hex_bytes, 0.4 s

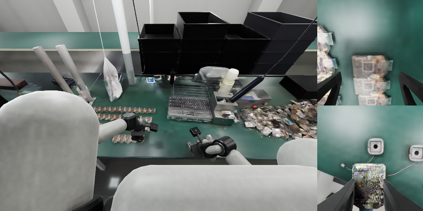R 196 647 282, -18 92 35, 93 4 36, 35. L -109 652 375, 6 100 0, -5 1 -100, 75. Base. Camera 694, 0 72 69, 100 0 0

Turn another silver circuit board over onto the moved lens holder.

84F83F85C77981C7C8B9B7ED81087C7F6770813290800800800
